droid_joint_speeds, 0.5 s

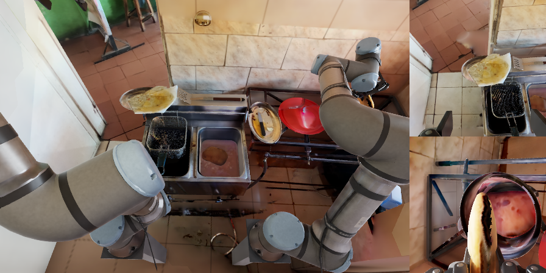R joints -109 -116 -79 -63 61 -205, 586 -776 1117, 2 -52 -85, -3 85 -52, 28. L joints -56 -79 -49 -117 74 33, 413 324 1571, 48 -1 -88, -3 -100 -1, 87. Camera -145 -25 1835, 56 0 -83, 2 -100 1

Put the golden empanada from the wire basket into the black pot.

[0.00, 0.00, 0.01, -0.01, 0.00, 0.01, 0.68, 0.00, 0.00, 0.00, 0.00, 0.00, 0.00, 0.01]
